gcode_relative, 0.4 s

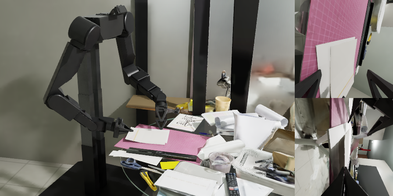R 298 -77 20, 96 21 -17, 17 4 99, 0. L 439 14 48, 30 -80 -52, 18 -49 85, 80. Base. Camera 1006 -1564 813, -36 87 -34, 92 38 0

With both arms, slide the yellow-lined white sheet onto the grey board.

T1 G91 G1 X-0.2 Y4.6 Z0.1 A0.1 B-0.1 C-0.1 S0.0
T2 G91 G1 X0.3 Y-0.1 Z0.1 A-0.1 B-0.2 C0.0 S80.4
